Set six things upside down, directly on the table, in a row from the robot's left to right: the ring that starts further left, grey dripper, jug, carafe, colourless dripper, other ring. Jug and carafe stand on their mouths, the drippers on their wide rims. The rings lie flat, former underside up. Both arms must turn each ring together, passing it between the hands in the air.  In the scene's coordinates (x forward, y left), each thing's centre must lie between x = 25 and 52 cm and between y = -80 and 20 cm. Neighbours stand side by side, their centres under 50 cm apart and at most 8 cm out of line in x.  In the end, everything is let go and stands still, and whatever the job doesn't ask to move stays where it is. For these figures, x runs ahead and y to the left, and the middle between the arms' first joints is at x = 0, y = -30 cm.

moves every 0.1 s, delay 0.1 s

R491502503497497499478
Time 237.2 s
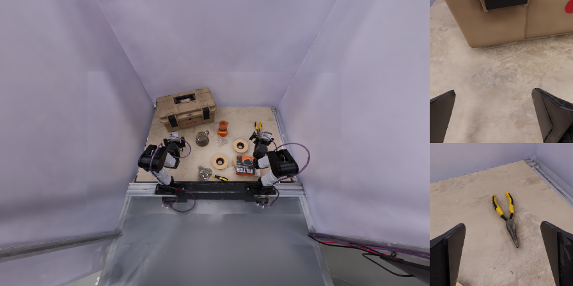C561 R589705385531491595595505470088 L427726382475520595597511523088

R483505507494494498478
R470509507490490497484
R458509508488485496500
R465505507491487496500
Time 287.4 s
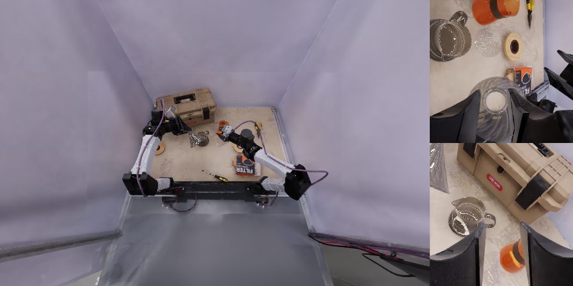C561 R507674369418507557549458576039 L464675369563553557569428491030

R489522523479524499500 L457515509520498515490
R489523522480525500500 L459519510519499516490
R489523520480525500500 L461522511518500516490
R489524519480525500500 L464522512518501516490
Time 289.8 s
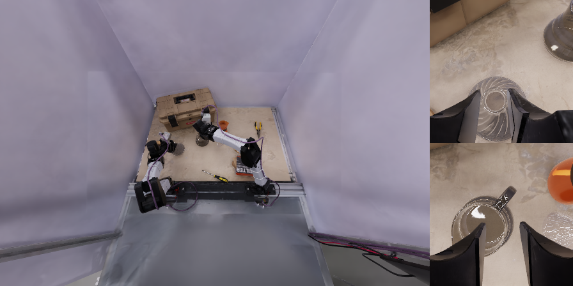C561 R488709389495565576600499507039 L432715369535536587593496464030

R501498499 L490512505501497503490
L491509504501497503490
L491510503500497503490
L491510502500497503490
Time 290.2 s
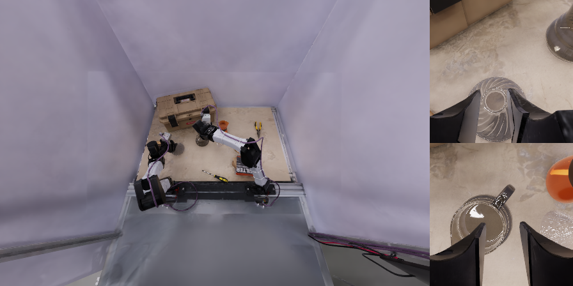C561 R488709389496564576600498506039 L432716369535534587593498464030

L491510501500497502490
L492510501499497502490
L492510501499497502490
L493510500498497502490
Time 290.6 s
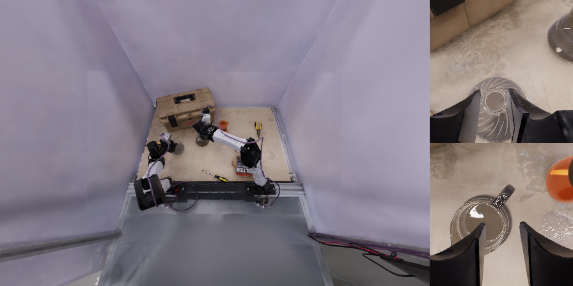C561 R488709389496564576600498506039 L431716370534533588593499464030

L494510499498497501490
L496509497497498501490
L497508497497498500490
L498508496496499500490
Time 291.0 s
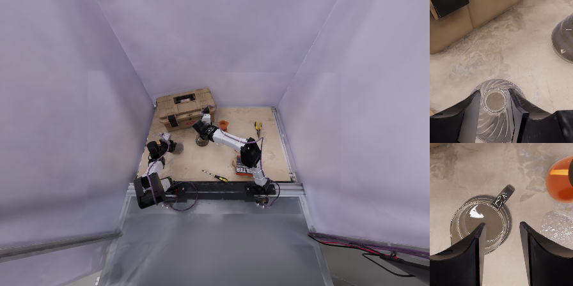C561 R488709389496564576600498506039 L431716371533532589594501465030

L499508496496499500490
L499508496496499500490
L500508496496499500490
L500507496497500500490
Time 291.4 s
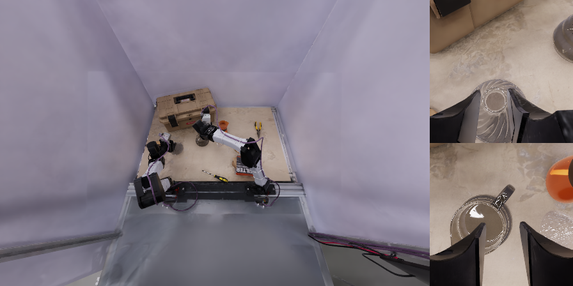C561 R488709389496564576600498506039 L430716371533532589594501465030

L501507497497500500490
L501506497
L501506497
R499508500 L501506497497500499526
R499517499500501499500 L501506497497500499526
R499525499 L499500491498500499525
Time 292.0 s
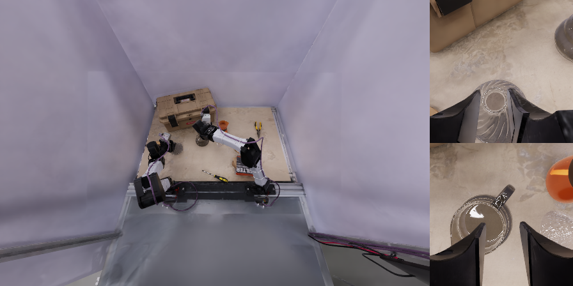C561 R488709389496564576600498506039 L429718370531535588594500466041

R499530498 L498482492503501499500
R498527498 L497470497508502500500
R497524499 L500467497509504500500
R496521500 L504470498508506499500
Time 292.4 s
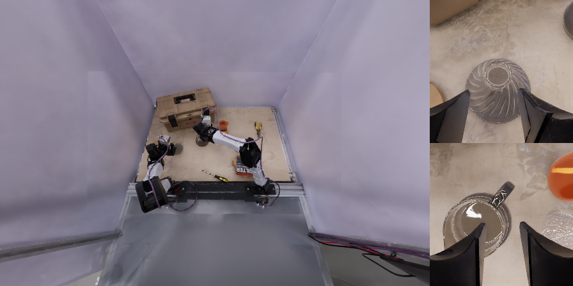C561 R489713388496565576600498506039 L427721365527542587596499471055

R497522500 L505470499508506499500
R498522499 L506468502509506499500
R499523499 L505466504510506499500
R499523499 L504465505511506499500
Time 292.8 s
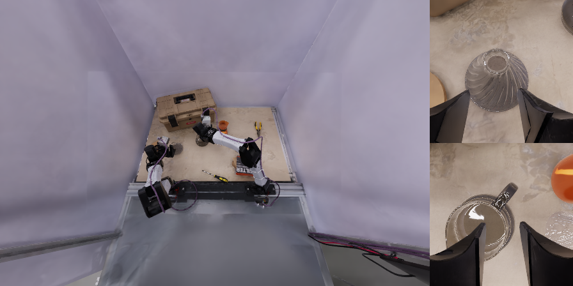C561 R488714389495564577600500506039 L426721361527544586596497471055

R499523499 L503463506511506499500
R500521498 L504462508512506500500
R500520498 L504461509512507500500
R500519498 L505463511512507500500
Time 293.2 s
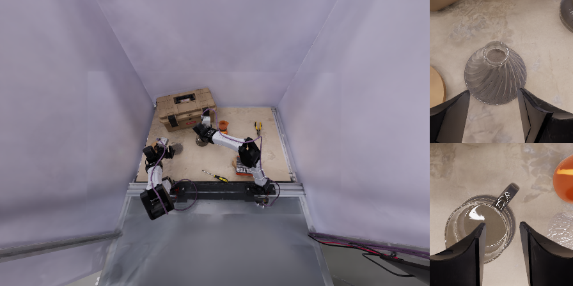C561 R487715389495564577600500506039 L426721359527544585596496472055

R500518498 L504463513512506500500
R501517498 L505464514512506501500
R501512498 L504464514513506501500
R500504500 L504464515513506501500
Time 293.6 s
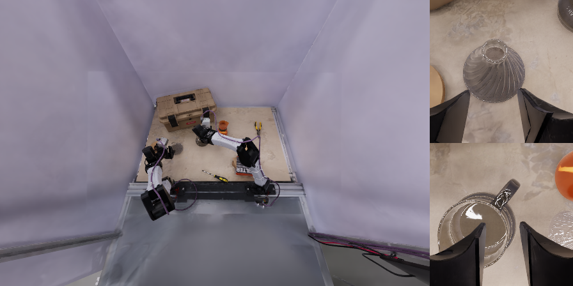C561 R488720388497565576600497506039 L426721358528545585596495471055

R499498501 L504463515513506501500
R499496501 L503466514512505501500
R499497500 L503475510510504501500
R500497500 L503487505506502500500
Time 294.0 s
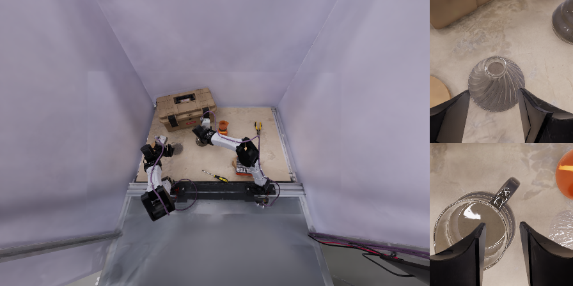C561 R488721388498565576600497505039 L426714361530538587594499467055

R500497500 L502496502
R500497500
R500498500 L501503499
R500498500 L500504499
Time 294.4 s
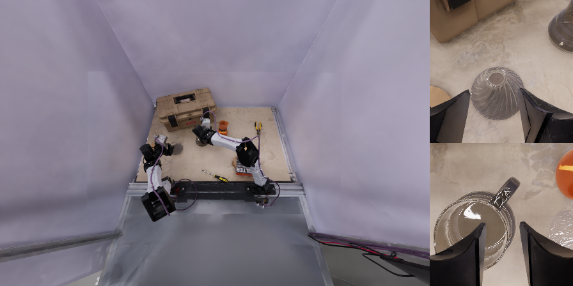C561 R488721388498565576600497505039 L427710362532534588594501466055

R500498500 L500505499
R500498500 L499505499
R500498500 L500505499
R500498500 L499505499
R500498500 L499505499
R500498500 L499505499
R500498500 L499504499
L499504499
L499503499
L500503499
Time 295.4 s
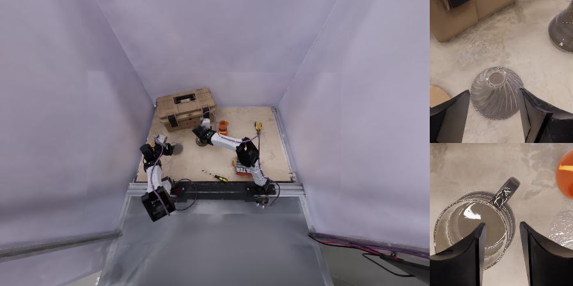C561 R488721388498565576600497505039 L427711362532534588594500466055

L500502499
hold
hold
hold
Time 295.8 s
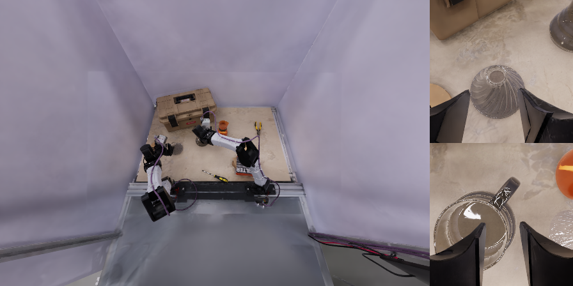C561 R488721388498565576600497505039 L426712362531535588594500467055

hold
R500498500500500501461
R500498500500500501461
R500498500500500501474
R501501500500500500493
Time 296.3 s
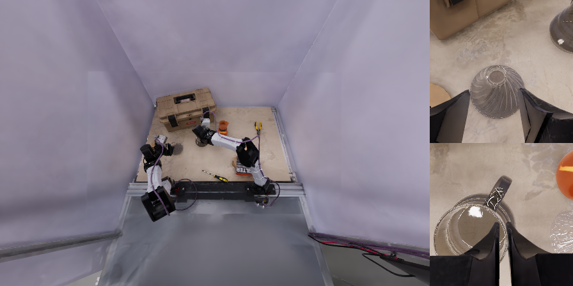C561 R487720388497564577600498505007 L426712362531535588594500467055

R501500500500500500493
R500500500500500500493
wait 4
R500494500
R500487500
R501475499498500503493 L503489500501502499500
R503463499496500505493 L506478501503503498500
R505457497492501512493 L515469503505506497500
